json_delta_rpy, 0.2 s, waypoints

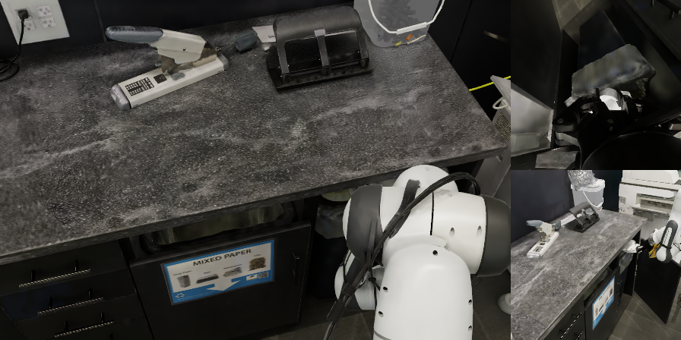R 486 -448 -127, 50 -42 -76, 75 64 13, 36. Camera -7 204 1036, 53 -31 -79, -51 -86 0

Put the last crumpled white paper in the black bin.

{"arm": {"position": {"x": 64.0, "y": -26.1, "z": -20.1}, "rotation": {"roll": -6.3, "pitch": -3.8, "yaw": 3.3}, "grip": 0.00}}
